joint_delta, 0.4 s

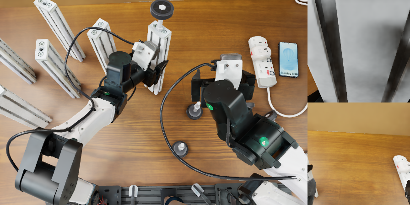R joints 42 61 61 -36 39 20, 298 -127 312, 89 -4 -46, -1 -100 8, 93. L joints -22 95 48 23 19 5, 416 23 179, 68 -63 -37, -66 -75 5, 61. Camera 28 32 911, 31 1 -95, -2 -100 -2

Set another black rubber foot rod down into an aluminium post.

R176455464335166388501 L402585725463428472483
